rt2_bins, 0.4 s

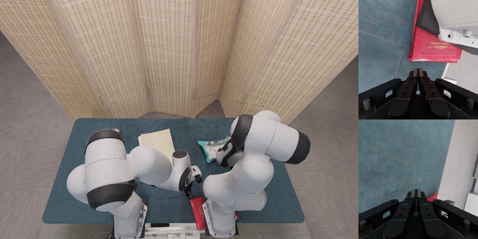R 89 -377 63, -67 -14 -73, -70 -19 68, 1. L 48 -77 75, -38 -14 -91, -85 -33 41, 1. Camera -170 -10 1159, 57 -2 -82, -3 -100 1

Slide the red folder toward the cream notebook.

0 126 129 122 129 132 128 255 117 131 118 124 126 118 255
